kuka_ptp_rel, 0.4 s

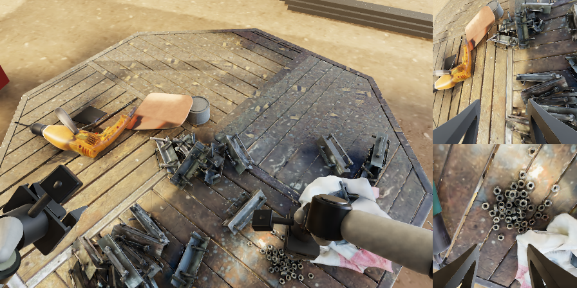R joints -56 77 -71 -137 14 58 -46, 313 -209 139, 1 7 -100, 97 -24 -1, 47. L joints -139 99 -127 -131 60 26 -14, 320 227 352, 74 -28 -61, -59 -70 -40, 46. Camera 6 -22 879, 64 -2 -77, -3 -100 0

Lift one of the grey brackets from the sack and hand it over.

R: PTP_REL {A1 -2.13, A2 1.63, A3 0.19, A4 5.37, A5 10.77, A6 -1.02, A7 5.31}
R: GRIP(47.8)
L: PTP_REL {A1 12.12, A2 -11.57, A3 5.59, A4 6.21, A5 -8.47, A6 -6.57, A7 -7.24}
L: GRIP(46.4)
